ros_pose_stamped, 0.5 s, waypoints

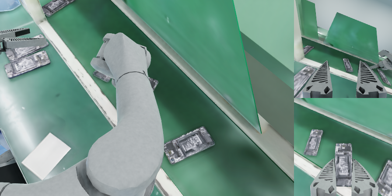R 540 -27 57, 31 16 -94, 47 -88 0, 71. L 342 271 202, 92 0 -39, 14 -93 33, 119. Camera 262 -451 834, 31 43 -85, 81 -59 0
right_pose: {position: {x: 0.5400, y: -0.0273, z: 0.0574}, orientation: {x: -0.956, y: -0.237, z: -0.170, w: 0.041}}
right_gripper: {position: 0.0709}
left_pose: {position: {x: 0.3416, y: 0.2711, z: 0.2019}, orientation: {x: 0.820, y: 0.151, z: 0.543, w: 0.099}}
left_gripper: {position: 0.1193}

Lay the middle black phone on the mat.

right_pose: {position: {x: 0.4106, y: 0.0572, z: 0.0611}, orientation: {x: -0.849, y: -0.500, z: -0.148, w: 0.089}}
right_gripper: {position: 0.0363}
left_gripper: {position: 0.1191}
